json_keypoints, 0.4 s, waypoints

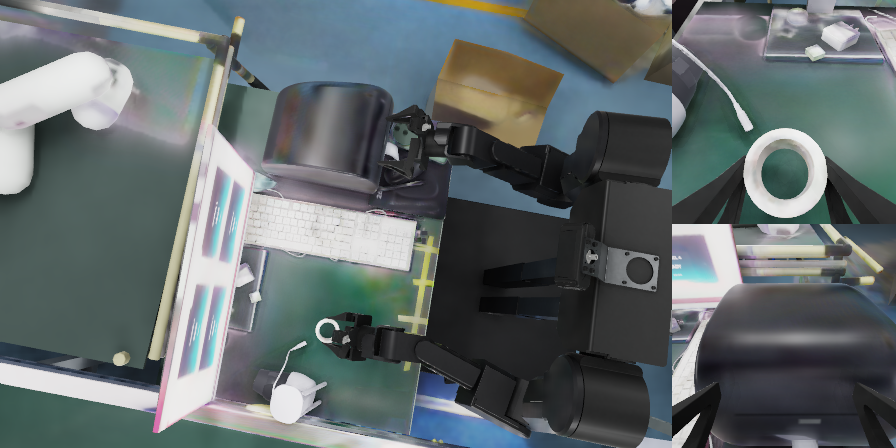R 373 -233 203, 92 0 -38, -1 -100 -2, 99. L 418 198 62, 83 2 -56, 3 -100 1, 55. Camera 424 126 1260, 2 -15 -99, -98 -19 1
{"right": {"points": [261.8, -232.8, 249.2, 372.9, -173.0, 204.2, 372.2, -292.1, 201.8]}, "left": {"points": [318.7, 195.4, 129.2, 419.2, 161.1, 62.0, 416.7, 235.6, 61.5]}}

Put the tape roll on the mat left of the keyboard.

{"left": {"points": [298.7, 205.7, 108.6, 397.2, 190.5, 39.8, 396.6, 223.8, 39.7]}}
